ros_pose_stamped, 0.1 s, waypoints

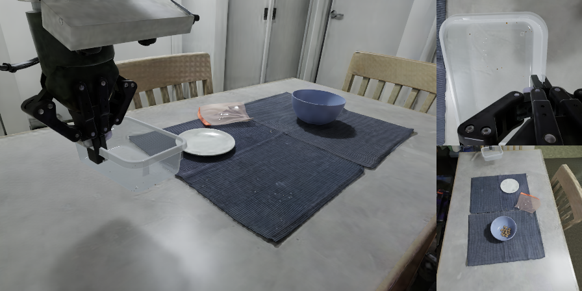R 524 416 133, 1 -4 -100, -22 97 -4, 5. Camera 188 513 314, 66 -59 -46, -65 -76 5
pose: {position: {x: 0.5243, y: 0.4164, z: 0.1327}, orientation: {x: -0.113, y: 0.993, z: -0.020, w: 0.002}}
gripper: {position: 0.0045}

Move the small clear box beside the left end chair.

pose: {position: {x: 0.5307, y: 0.4240, z: 0.0927}, orientation: {x: -0.089, y: 0.995, z: -0.052, w: 0.004}}
gripper: {position: 0.0000}
